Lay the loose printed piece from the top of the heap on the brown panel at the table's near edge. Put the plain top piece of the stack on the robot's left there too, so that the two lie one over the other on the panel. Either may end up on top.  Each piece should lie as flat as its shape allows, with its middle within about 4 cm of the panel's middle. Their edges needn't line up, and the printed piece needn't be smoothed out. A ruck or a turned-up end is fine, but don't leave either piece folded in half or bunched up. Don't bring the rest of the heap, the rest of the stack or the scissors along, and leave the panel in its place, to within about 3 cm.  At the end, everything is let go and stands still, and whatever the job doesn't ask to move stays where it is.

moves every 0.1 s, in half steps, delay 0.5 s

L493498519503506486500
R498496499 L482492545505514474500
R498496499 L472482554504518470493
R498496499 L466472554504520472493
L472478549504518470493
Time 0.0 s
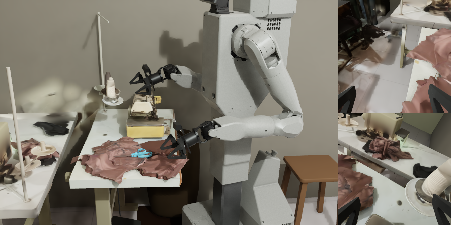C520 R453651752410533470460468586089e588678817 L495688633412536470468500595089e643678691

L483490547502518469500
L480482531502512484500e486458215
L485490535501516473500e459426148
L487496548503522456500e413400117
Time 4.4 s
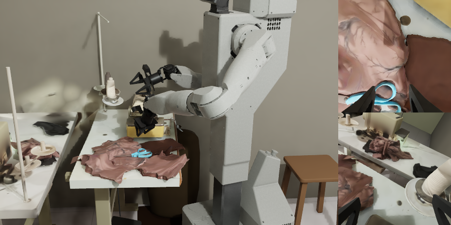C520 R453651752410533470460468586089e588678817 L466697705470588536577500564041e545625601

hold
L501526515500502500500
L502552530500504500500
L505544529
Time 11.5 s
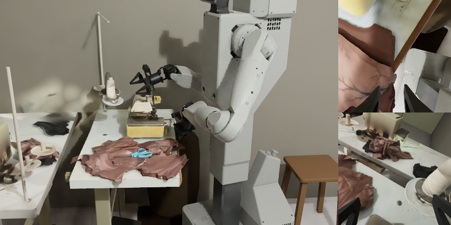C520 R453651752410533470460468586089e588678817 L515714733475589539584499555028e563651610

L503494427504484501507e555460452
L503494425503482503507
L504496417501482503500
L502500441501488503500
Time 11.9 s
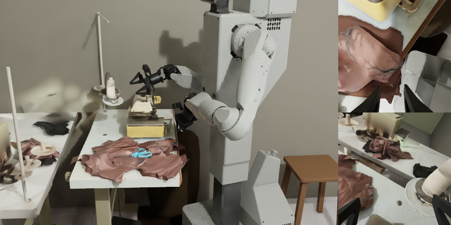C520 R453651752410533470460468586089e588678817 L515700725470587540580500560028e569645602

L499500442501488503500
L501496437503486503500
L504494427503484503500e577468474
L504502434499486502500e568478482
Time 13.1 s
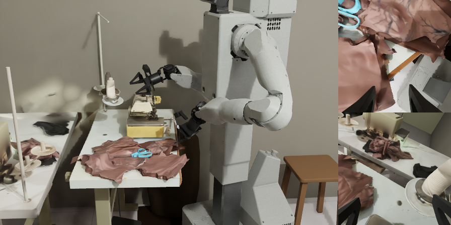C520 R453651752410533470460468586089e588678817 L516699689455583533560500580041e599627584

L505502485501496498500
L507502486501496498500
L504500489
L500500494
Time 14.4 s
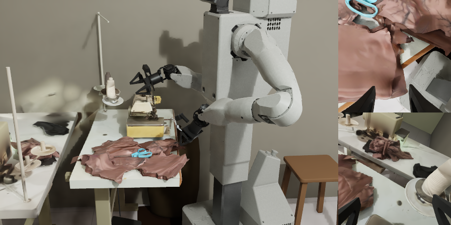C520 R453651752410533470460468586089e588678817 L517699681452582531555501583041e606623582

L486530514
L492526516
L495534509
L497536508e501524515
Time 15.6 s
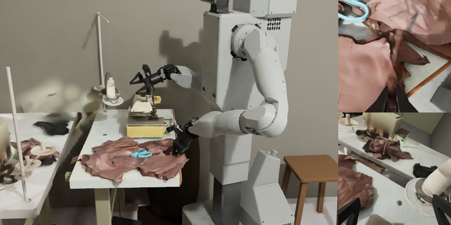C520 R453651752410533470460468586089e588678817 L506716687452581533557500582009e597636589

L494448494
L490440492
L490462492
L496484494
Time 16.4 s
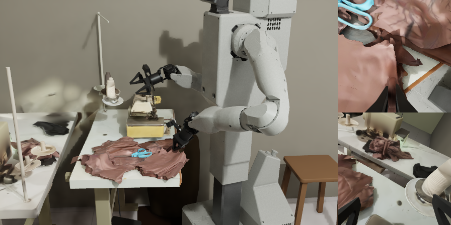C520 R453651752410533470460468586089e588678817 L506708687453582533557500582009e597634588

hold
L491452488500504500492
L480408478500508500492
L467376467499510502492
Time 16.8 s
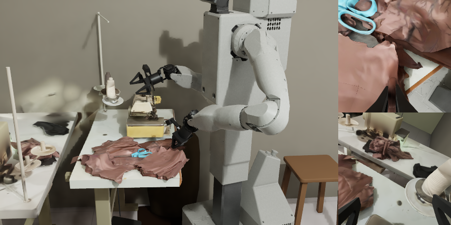C520 R453651752410533470460468586089e588678817 L505706687452581533557500582009e597633587

L456370461498508506492
L470380466499510502492
L473382469499510502492
L471384468497510503492
L466384471499510504492
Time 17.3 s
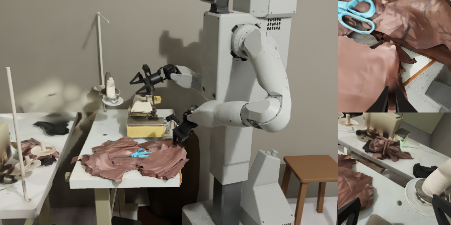C520 R453651752410533470460468586089e588678817 L505697685456582535560498580008e597628585

L453402494499516504492
L442422513499520504492
L432452535499522504492e407478505
L433470551501522503492e397476510
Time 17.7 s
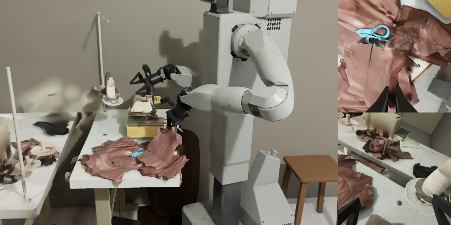C520 R453651752410533470460468586089e588678817 L499674679458582538565498576008e596618580

L432482554499524502492e391474514
L442478539501518504492e416472510
L438478544500516506492e414472516
L438482548501516504492
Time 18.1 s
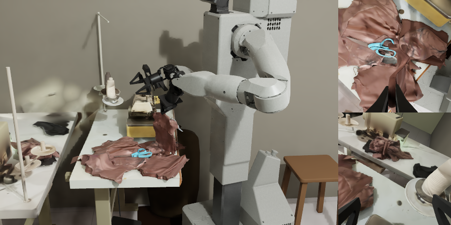C520 R453651752410533470460468586089e588678817 L491657678462582542573499568008e589611579

L436490554499518502492
L456494540501512503492
L464500540501512503492e440474521
L456504542499512502492e434470525
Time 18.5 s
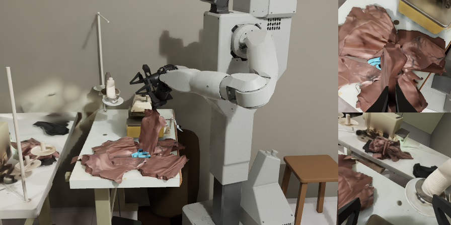C520 R453651752410533470460468586089e588678817 L482655686467582547581499559008e573608581

L440502544497512501492
L441494566502514505492
L463510570501516503492
L507528558500510500492
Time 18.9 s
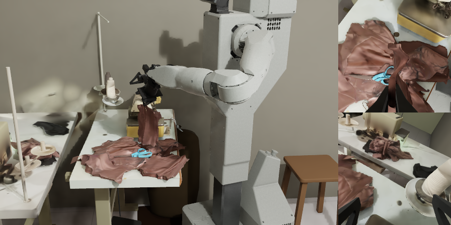C520 R453651752410533470460468586089e588678817 L472654694471582550586499551008e558605586

L543540545
L553532531503504499492
L557536520
L557534518
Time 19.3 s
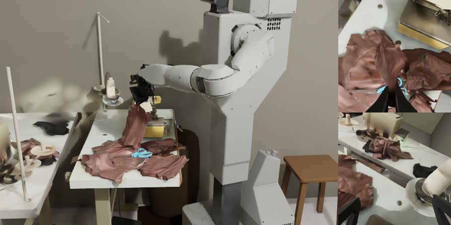C520 R453651752410533470460468586089e588678817 L462655701474582552589500545008e547603590

L563536520
L547526517
L548528515
L552530514
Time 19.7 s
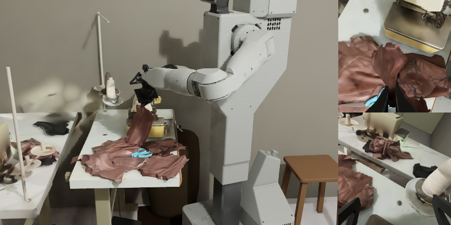C520 R453651752410533470460468586089e588678817 L469662711477581553591500541008e544607594

L562536518
L548532513
L547534512
L545536512
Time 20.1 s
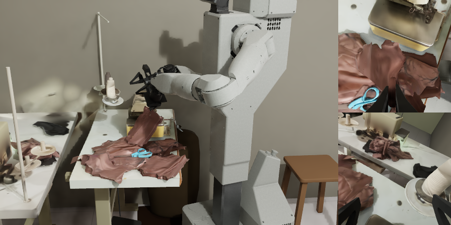C520 R453651752410533470460468586089e588678817 L479667715477581554592499540008e548613593

L554542515
L545534512
L540536512
L535540515
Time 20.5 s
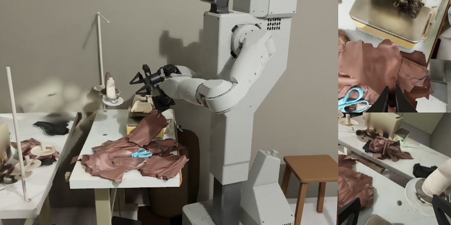C520 R453651752410533470460468586089e588678817 L489673718478581554592498540008e551617593

L546550519e530552511
L540540514e528544510
L537544515
L531548515
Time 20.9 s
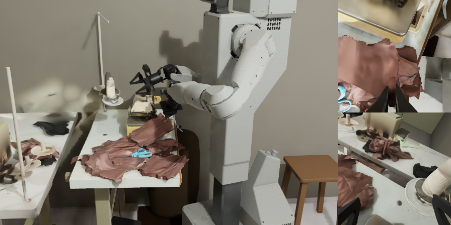C520 R453651752410533470460468586089e588678817 L498680720478582553591498540008e555623594

L538558518
L546570520e538558520
L539566522e540562525
L529562521e538558524
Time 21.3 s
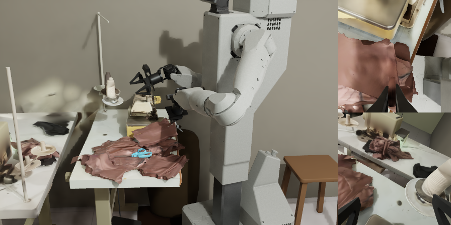C520 R453651752410533470460468586089e588678817 L506688723478582553591499540008e559630595

L526548516
L517536512
L504528508
L502528507e523530514
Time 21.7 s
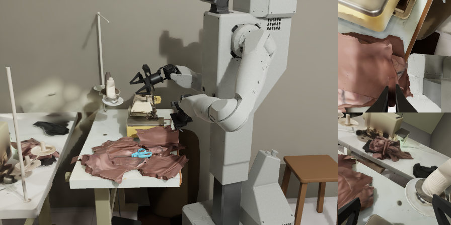C520 R453651752410533470460468586089e588678817 L511699725476582552591501541008e564636597

L503528503e529532514
L510532501
L513530498
L503528492
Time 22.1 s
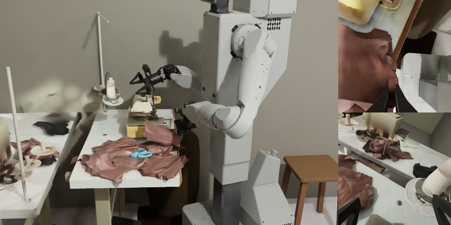C520 R453651752410533470460468586089e588678817 L516707728478582554591498541008e569643600

L497526490e520518509
L497526490495498502492e524520511
L502528488494498500492
L503526486492498497492
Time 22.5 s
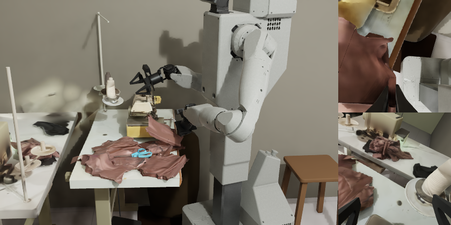C520 R453651752410533470460468586089e588678817 L517710731478580555592498540008e572648603

L492514487496498501492
L493506491
L493504491
L494504492
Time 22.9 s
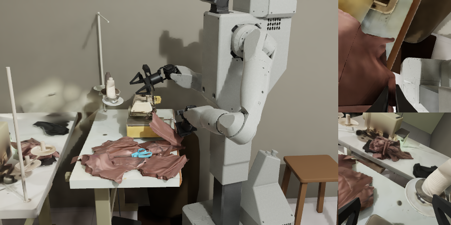C520 R453651752410533470460468586089e588678817 L518712732477580556592498540008e574650604

L494504494
L496502494
L496502494
L497500497
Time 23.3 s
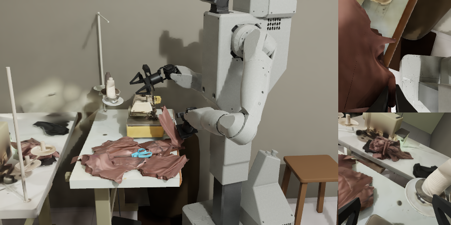C520 R453651752410533470460468586089e588678817 L518715731478581554592498540008e575651604

hold
hold
hold
hold
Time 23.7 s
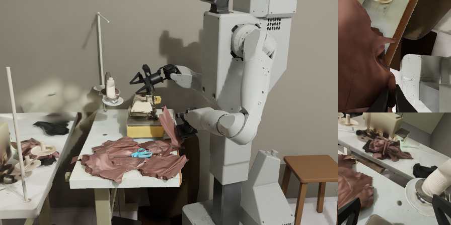C520 R453651752410533470460468586089e588678817 L518715731478581554592498540008e575651604

hold
hold
hold
L486462497
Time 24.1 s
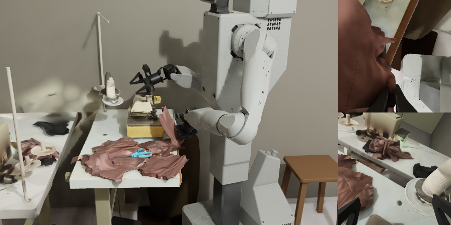C520 R453651752410533470460468586089e588678817 L518715730478581554591499540008e575651604

L472426494
L460400494
L460394499
L472402501
L473404497
L468404495
L463400491e432422476
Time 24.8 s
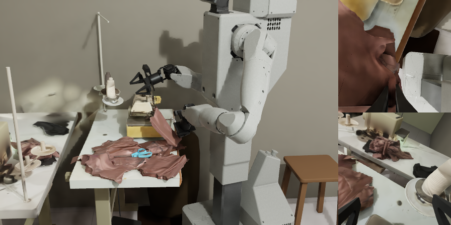C520 R453651752410533470460468586089e588678817 L513708728477582551591500542008e573649603

L456398487e422400468
L448388479e423384466
L439374474e427374468
L432362472e430366469
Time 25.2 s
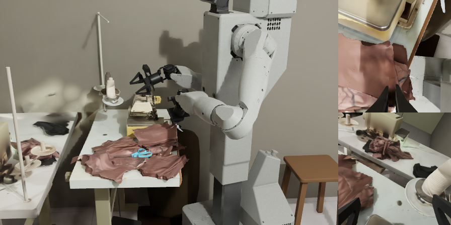C520 R453651752410533470460468586089e588678817 L506689726477582552591500542008e567643601

L423370466e438366472
L416378462e447366475
L410406455e457376478
L400430448e466390482
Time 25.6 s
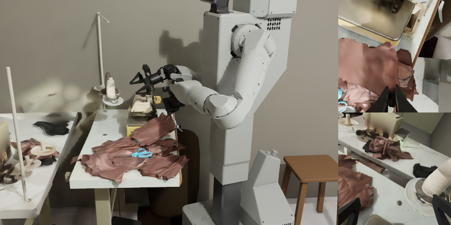C520 R453651752410533470460468586089e588678817 L500675724478582552591498541008e558631597

L412452454e475410487
L416470455e481432493
L427486461
L442498471
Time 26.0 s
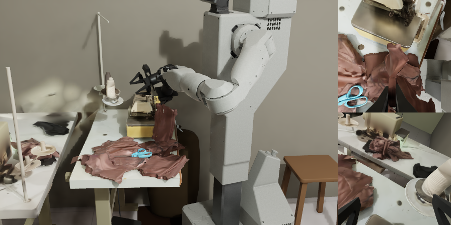C520 R453651752410533470460468586089e588678817 L491660720477582553591499541008e550616593

L476508489
L483506494
L484502497
L479502495
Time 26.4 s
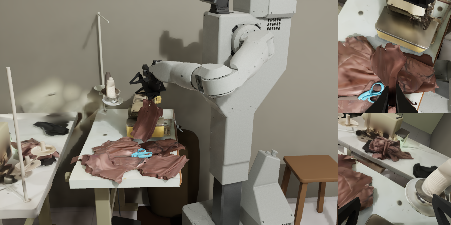C520 R453651752410533470460468586089e588678817 L475652711476582553591500541008e546602591

L479500495
L489502500
L492504504
L492502504
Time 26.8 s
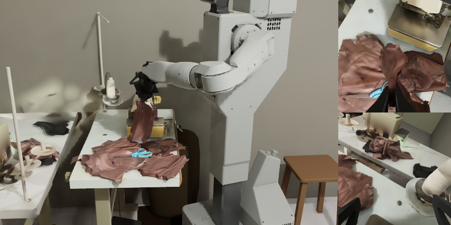C520 R453651752410533470460468586089e588678817 L468653706476582553591499542008e546599591

L492502504
L492502504
L496502505
L502502507
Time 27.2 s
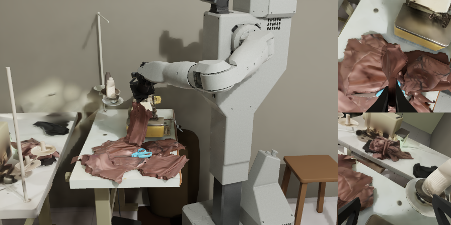C520 R453651752410533470460468586089e588678817 L463653703476582552591500542008e545598591

L505500510e499510504
L507502511e499510504
L507502511
L506502508
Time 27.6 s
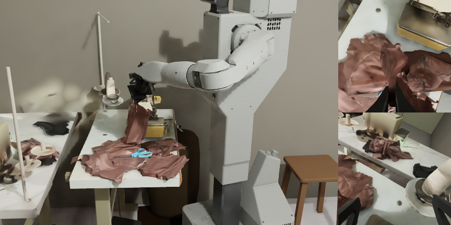C520 R453651752410533470460468586089e588678817 L461654702476582552591500542008e544598591

L504502506
L503500503
hold
hold
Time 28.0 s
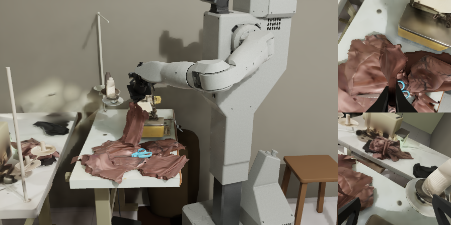C520 R453651752410533470460468586089e588678817 L460653702475581553591501542008e544598591

hold
hold
hold
hold
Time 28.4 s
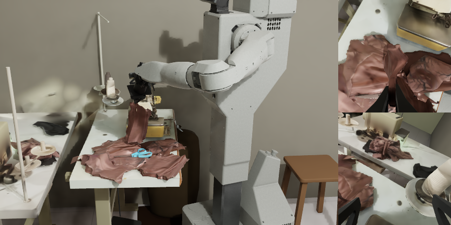C520 R453651752410533470460468586089e588678817 L461654702476581553591500541008e544598592

hold
hold
hold
hold
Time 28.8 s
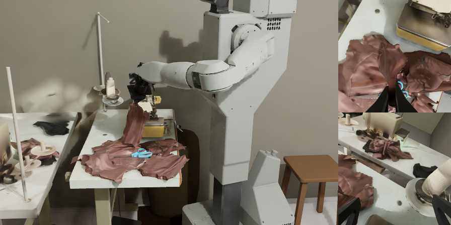C520 R453651752410533470460468586089e588678817 L461654702476581553591500541008e544598592

hold
hold
hold
hold
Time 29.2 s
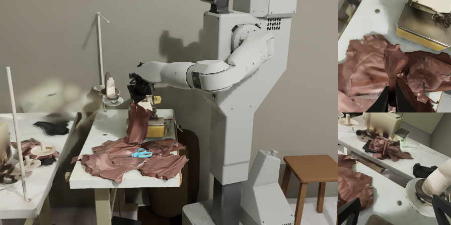C520 R453651752410533470460468586089e588678817 L461654702476581553591500541008e544598592

hold
hold
hold
hold
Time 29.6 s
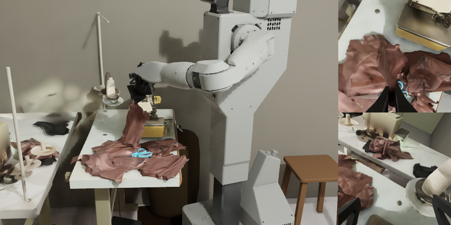C520 R453651752410533470460468586089e588678817 L461654702476581553591500541008e544598592

hold
hold
hold
hold
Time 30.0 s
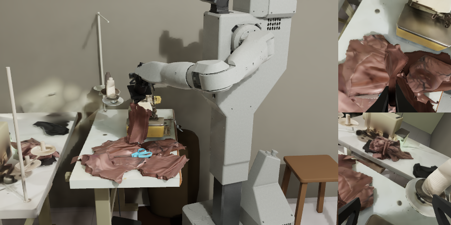C520 R453651752410533470460468586089e588678817 L461654702476581553591500541008e544598592

hold
hold
hold
hold
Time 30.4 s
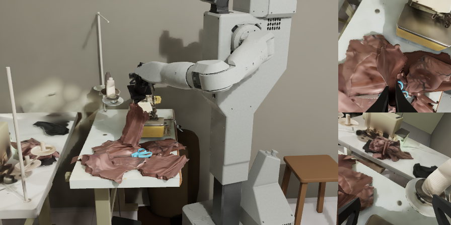C520 R453651752410533470460468586089e588678817 L461654702476581553591500541008e544598592

hold
hold
hold
hold
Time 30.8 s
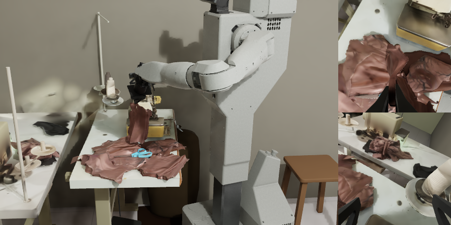C520 R453651752410533470460468586089e588678817 L461654702476581553591500541008e544598592

hold
hold
hold
hold
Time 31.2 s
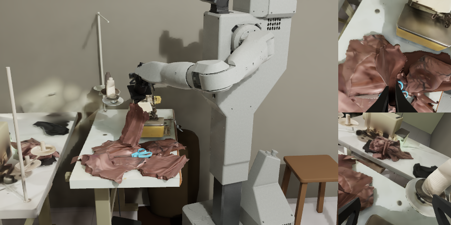C520 R453651752410533470460468586089e588678817 L461654702476581553591500541007e544598592

hold
hold
hold
hold
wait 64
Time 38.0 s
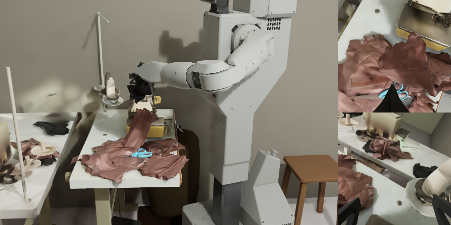C520 R453651752410533470460468586089e588678817 L461654702476581553591500541000e544598592

hold
hold
L519520513498496499514
L537536528498492499509
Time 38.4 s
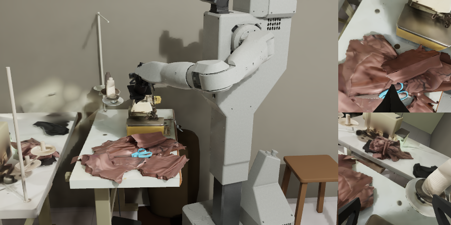C520 R453651752410533470460468586089e588678817 L461654702476581553591500541000e544598592

L552546538499492497507
L558550540499492496504
L554550538499492497505
L550542539501492498500
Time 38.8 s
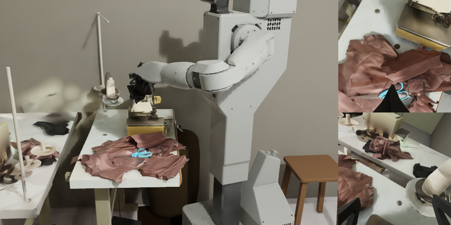C520 R453651752410533470460468586089e588678817 L461654702475582552591500542000e544599592

L550544539501492496508
L550544539499492496508e499538515
L549544536499492497505e497530516
L552542540499494497508
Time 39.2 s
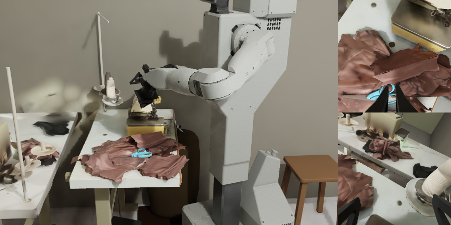C520 R453651752410533470460468586089e588678817 L469662708472582549588501548010e546607593

L549540543500492500508
L549542541501492498505
L555544543501492496508
L552544540501492496508e502542524
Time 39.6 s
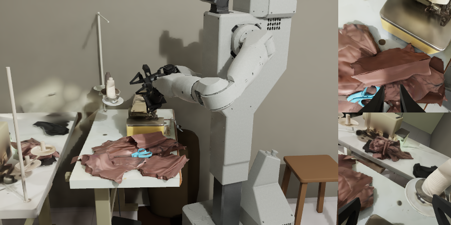C520 R453651752410533470460468586089e588678817 L478671715470583546584500554019e547616595

L546540538501494496505e500538523
L533526527
L522516521500496500508
L519516517499494502508
